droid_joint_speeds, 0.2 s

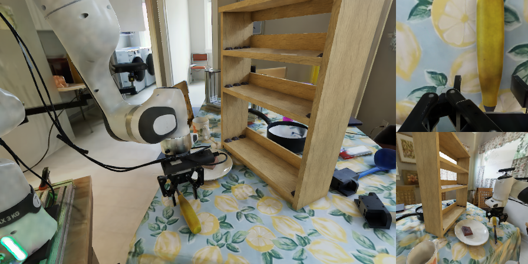R joints -28 15 17 -147 -43 158 -56, 429 -68 28, 0 -19 -98, -100 3 -1, 61. Camera 297 -529 490, 34 83 -43, 91 -40 -5

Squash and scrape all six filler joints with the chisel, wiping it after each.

[-0.98, 0.03, 0.75, -0.03, 1.64, 0.03, -1.80, 0.28]
